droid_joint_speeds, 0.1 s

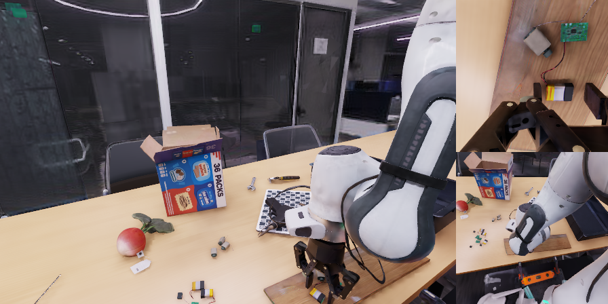R joints 2 10 13 -161 -9 171 -76, 341 115 28, -1 0 -100, -99 -16 1, 52. Camera 106 480 506, 83 -46 -32, -49 -87 -2

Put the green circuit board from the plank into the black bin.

[0.00, 0.00, 0.00, -0.01, 0.01, 0.01, -0.01, 0.41]
